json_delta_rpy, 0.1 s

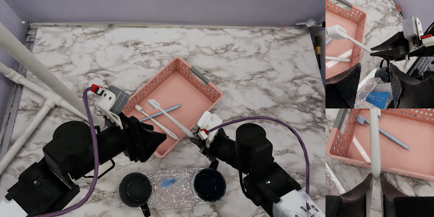R 294 -85 126, 51 74 -44, 84 -53 7, 12. L 276 24 252, 59 -75 -29, -52 -64 57, 45. Camera 148 0 756, 34 1 -94, 2 -100 0

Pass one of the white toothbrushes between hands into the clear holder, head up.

{"right": {"position": {"x": -4.3, "y": -0.2, "z": 4.6}, "rotation": {"roll": 1.5, "pitch": -0.5, "yaw": -1.5}, "grip": 0.00}, "left": {"position": {"x": 4.1, "y": -5.4, "z": -3.5}, "rotation": {"roll": 0.3, "pitch": 0.5, "yaw": 0.0}}}
